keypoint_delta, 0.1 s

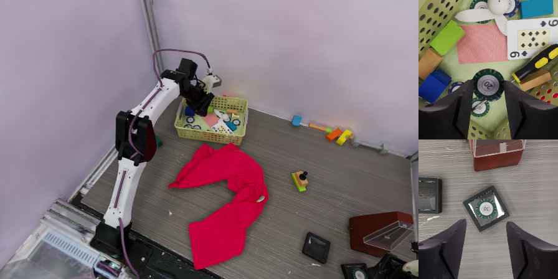R 441 669 49, 32 71 62, 89 -1 -46, 50. L -25 707 652, 55 78 29, 52 -4 -86, 38. Camera 803, 0 82 58, 100 0 0

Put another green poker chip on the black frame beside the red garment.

R505474499503498502502500500 L498459485504490526506488511
